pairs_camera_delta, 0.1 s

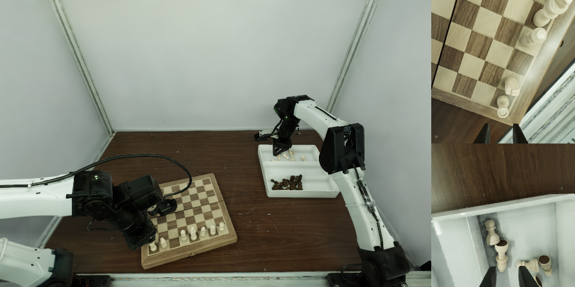R 261 37 891, -18 74 65, 17 -62 76, 23. L -184 259 568, 19 67 72, 62 49 -61, 22. Camera 656, -1 -78 -63

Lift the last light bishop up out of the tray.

R: position x=+0 y=+15 z=+11 rotation rx=-1.3 ry=+0.4 rz=-0.3 grip=-1 | L: position x=+0 y=+0 z=+0 rotation rx=+0.0 ry=+0.0 rz=-0.1
